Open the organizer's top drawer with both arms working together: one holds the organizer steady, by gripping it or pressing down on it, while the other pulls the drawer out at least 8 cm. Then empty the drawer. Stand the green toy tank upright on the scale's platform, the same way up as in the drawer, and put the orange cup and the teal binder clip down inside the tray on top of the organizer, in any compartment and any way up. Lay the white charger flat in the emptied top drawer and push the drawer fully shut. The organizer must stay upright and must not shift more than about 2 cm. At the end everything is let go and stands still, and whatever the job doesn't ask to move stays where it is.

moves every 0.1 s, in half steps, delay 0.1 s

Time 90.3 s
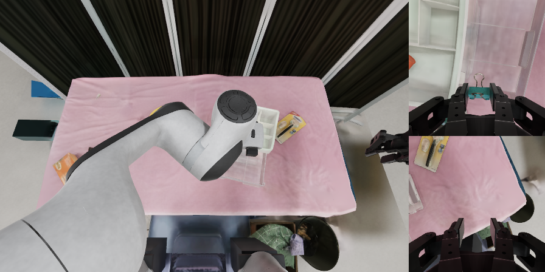C569 R622626284500600500588500453035e567543178 L518651297504600506496506400029e447544208

L534482584491420511490
L530496584494428513490
L531504578496434514490
L524510564497448512490
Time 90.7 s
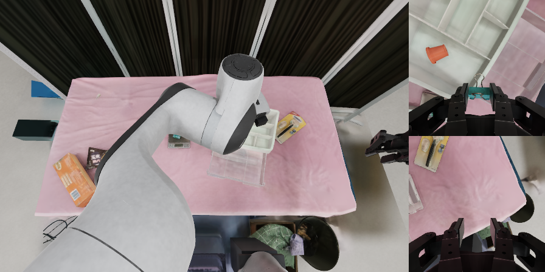C569 R622626284500600500588500453035e567543178 L522646307505600501533499406029e462548207

L521510551498458510490
L515508535499472508490
L512504521499482506490
L510502511498490504490
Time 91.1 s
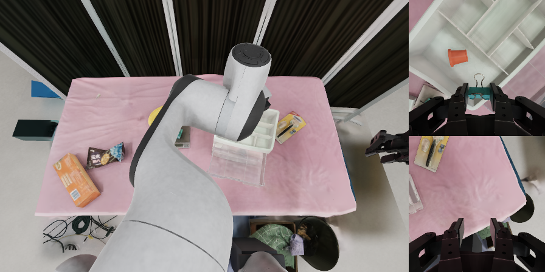C569 R622626284500600500588500453035e567543178 L523647314502600501550500413029e472553209

L510502507498492504490
L509502504497494503490
L509502504497494503490
L508502506
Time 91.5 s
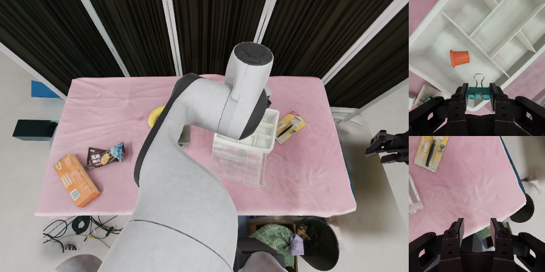C569 R622626284500600500588500453035e567543178 L524647315501600500552500414029e474554209

L506502505
L503502503
hold
hold
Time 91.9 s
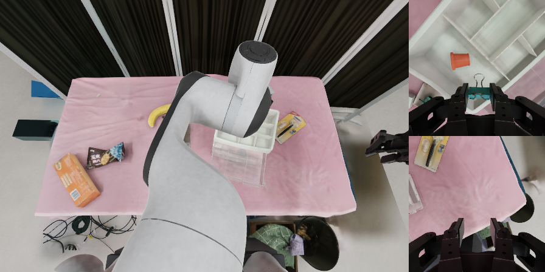C569 R622626284500600500588500453035e567543178 L525648315500600500553500415029e476556209

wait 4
L500498496
L500498496
L500498496
L501520498
L502540501
L501552503
L498560505
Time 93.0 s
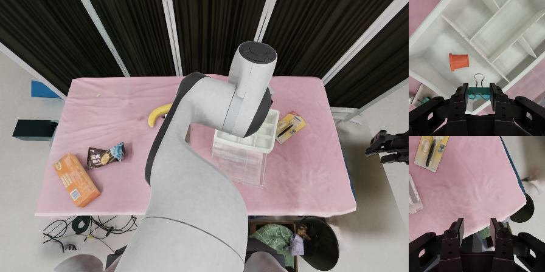C569 R622626284500600500588500453035e567543178 L525649315500600499554499416029e476557210

L495556511
L494552513506504501490
L496538514506504501490
L497526512506504501490
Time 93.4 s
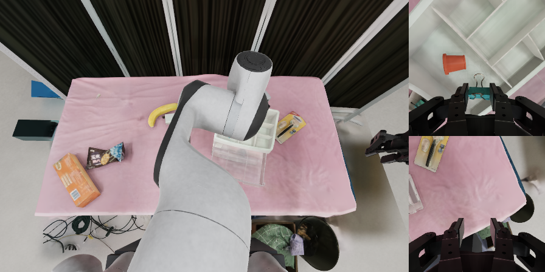C569 R622626284500600500588500453035e567543178 L525655314500600497554498416029e478558211

L497518512506504501490
L497514512506504501490
L497514512506504501514
L497514512506504501510
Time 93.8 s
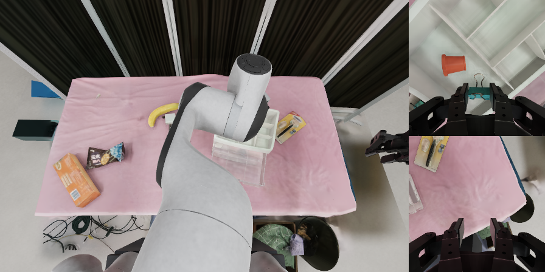C569 R622626284500600500588500453035e567543178 L525656315500600498554498416029e479559211

L496512509504504500510
L498510505
L499506502
hold
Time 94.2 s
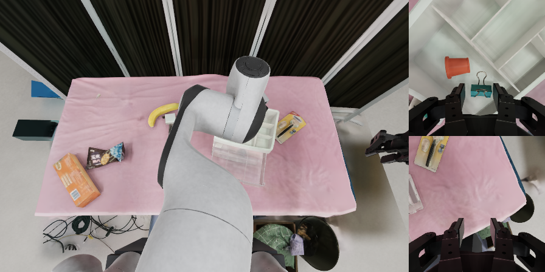C569 R622626284500600500588500453035e567543178 L525658316500600500553500415039e480559211

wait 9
L498458499
L498416499
L448404507500482500527
L395402514497464501527
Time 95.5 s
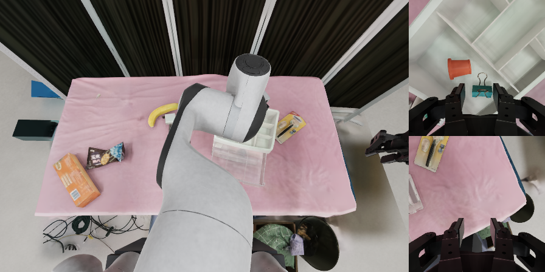C569 R622626284500600500588500453035e567543178 L525654317501600501553501415040e478558210

L342430518497448503525
L313458516495438502516
L310502517493432501507
L319534521491428500500
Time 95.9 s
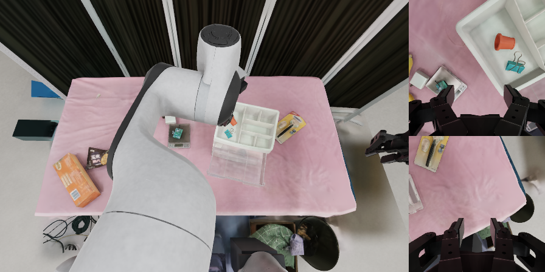C569 R622626284500600500588500453035e567543178 L505643324501600503572501430066e472554210

L347576536493428501500
L373604556497426503500
L396630574498428504500
L409650584499428508500
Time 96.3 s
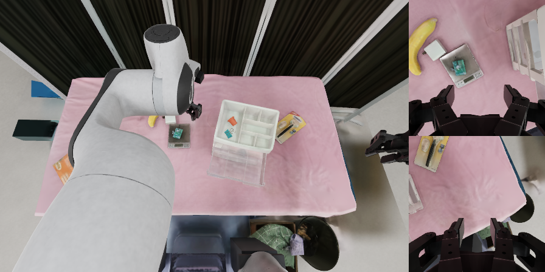C569 R622626284500600500588500453035e567543178 L481651330504600500591497459066e469554216

L417658590498430510500
L422658594497432512500
L434638593498440510500
L441622590498446510500
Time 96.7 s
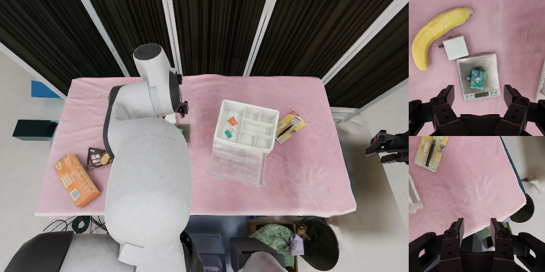C569 R622626284500600500588500453035e567543178 L468673340504600500600496492066e477566229

L457592575499458508500
L469570563499466506500
L486540546500478504500
L498518532500486504500
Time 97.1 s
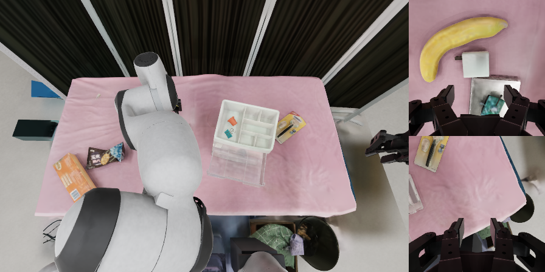C569 R622626284500600500588500453035e567543178 L460688349501600499599499512066e480578240

L504504524501492503500
L508500517501494503500
L505500513
L503500512
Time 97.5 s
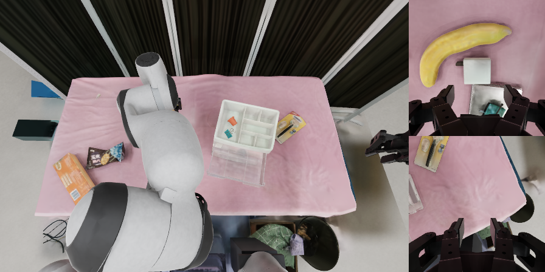C569 R622626284500600500588500453035e567543178 L460689351501600500599499515066e480580242

L502502510
L499502506
L498502504
hold
